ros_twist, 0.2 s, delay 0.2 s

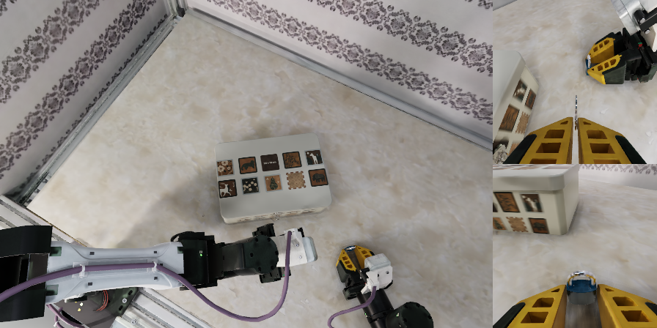R 327 -170 18, 68 67 -30, 70 -71 0, 23. L 267 -55 91, 55 -62 -56, -76 -65 -2, 1. Camera 164 12 752, 30 16 -94, 49 -87 1

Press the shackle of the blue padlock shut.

right_twist: {linear: {x: 0.000, y: 0.000, z: 0.000}, angular: {x: 0.00, y: 0.00, z: 0.00}}
right_gripper: {position: 0.016}
left_twist: {linear: {x: -0.049, y: 0.063, z: 0.128}, angular: {x: -0.18, y: -0.12, z: -0.04}}
left_gripper: {position: 0.000}
